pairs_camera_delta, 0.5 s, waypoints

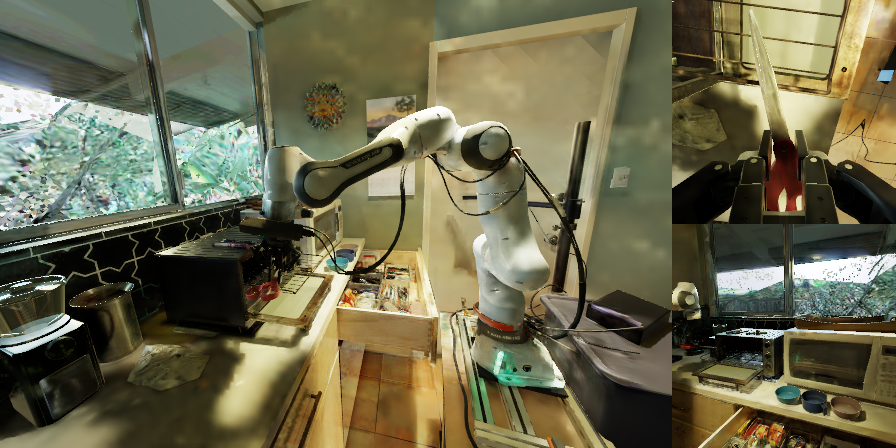R -166 148 654, -11 97 21, 99 13 -9, 23. Camera 486, -4 -98 -22

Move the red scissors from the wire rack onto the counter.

position x=-37 y=+46 z=-87 rotation rx=+1.4 ry=+1.5 rz=+0.3 grip=-22
